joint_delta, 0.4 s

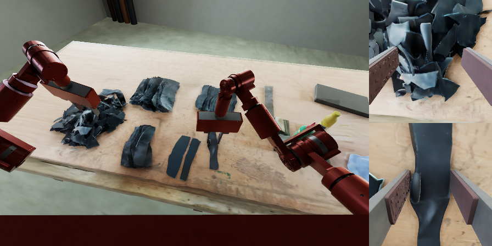R joints 158 -99 -121 -50 27 113 35, 501 -132 12, 2 0 -100, -4 -100 0, 42. L joints -141 -70 133 -95 -35 113 -26, 578 398 124, 24 11 -96, -27 -95 -17, 67. Torso joints 588. Base. Head 0 52. Camera 113 -2 616, 63 0 -78, 0 -100 0

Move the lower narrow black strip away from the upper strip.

R518508515466507555516489 L500500500500500500500499 E500499
